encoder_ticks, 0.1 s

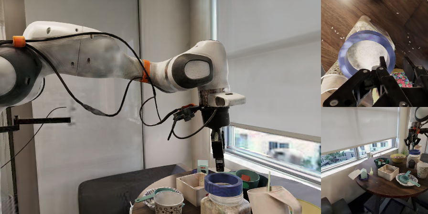R joints 12 1 -19 -98 -3 103 39, 584 -79 201, 6 -5 -100, 69 72 1, 33. Camera 162 -555 412, 44 89 -7, 89 -45 -2
2183,2065,1837,930,2019,3225,2488,33

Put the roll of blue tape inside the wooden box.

2177,2094,1833,930,2035,3235,2476,34
